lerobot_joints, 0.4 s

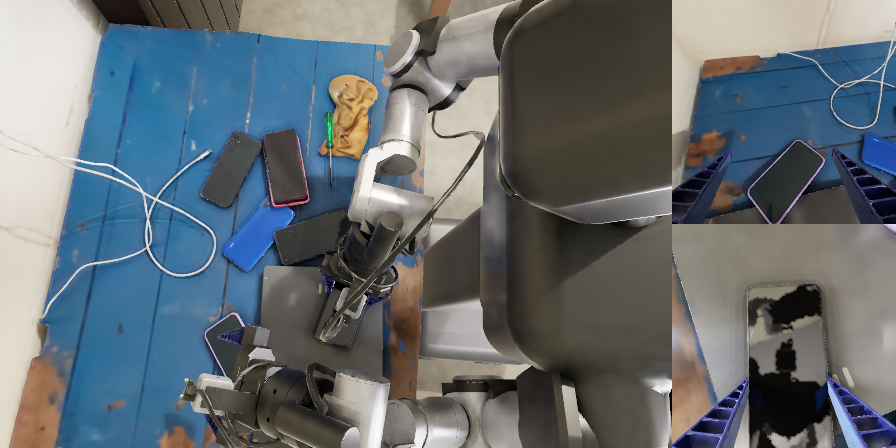R joints -37 -26 64 -117 -29 74 -80, 231 79 31, 16 50 -85, 95 -30 1, 76. L joints -8 8 7 -137 14 83 92, 441 220 199, 81 -12 -58, -14 -99 0, 103. Camera 257 132 917, 1 -22 -97, -100 -8 1
{"right_j1.pos": -36.7, "right_j2.pos": -25.8, "right_j3.pos": 64.4, "right_j4.pos": -117.5, "right_j5.pos": -28.7, "right_j6.pos": 73.7, "right_j7.pos": -80.0, "right_grip.pos": 73, "left_j1.pos": -8.1, "left_j2.pos": 8.3, "left_j3.pos": 7.2, "left_j4.pos": -137.2, "left_j5.pos": 14.2, "left_j6.pos": 82.8, "left_j7.pos": 92.4, "left_grip.pos": 100}

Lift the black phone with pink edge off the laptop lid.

{"right_j1.pos": -37.5, "right_j2.pos": -30.8, "right_j3.pos": 56.8, "right_j4.pos": -126.3, "right_j5.pos": -37.2, "right_j6.pos": 76.7, "right_j7.pos": -78.6, "right_grip.pos": 33, "left_j1.pos": -7.6, "left_j2.pos": 12.8, "left_j3.pos": 4.9, "left_j4.pos": -137.2, "left_j5.pos": 15.0, "left_j6.pos": 81.6, "left_j7.pos": 87.8, "left_grip.pos": 100}
